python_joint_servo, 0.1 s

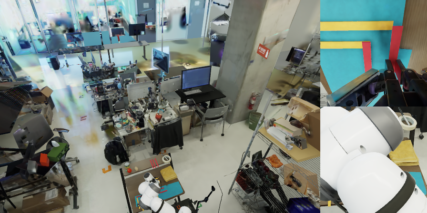R joints 49 60 -39 -109 30 149 87, 577 19 30, -2 -34 -94, 100 0 -2, 11. Camera -528 370 2040, 77 -27 -57, -33 -95 0
arm.servo_j([0.854, 1.050, -0.688, -1.907, 0.517, 2.605, 1.514])
arm.gripper.move(0.011)

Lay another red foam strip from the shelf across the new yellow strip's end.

arm.servo_j([0.871, 1.047, -0.681, -1.945, 0.528, 2.656, 1.511])
arm.gripper.move(0.000)
